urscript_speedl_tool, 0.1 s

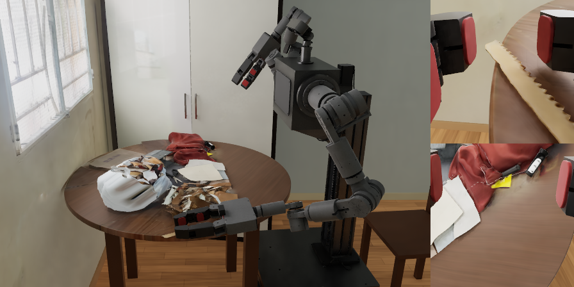R 136 498 2305, -58 81 -6, 43 37 82, 106. L -139 848 1424, -98 13 -12, -11 5 99, 65. Camera 880, 0 34 94, 100 0 0

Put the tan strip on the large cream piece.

speedl(in_tool([0.000, 0.000, 0.000, 0.00, 0.00, 0.00]), a=5) # right
rq_move(0) # right
speedl(in_tool([-0.017, 0.002, 0.023, 0.00, 0.10, -0.01]), a=5) # left
rq_move(112) # left
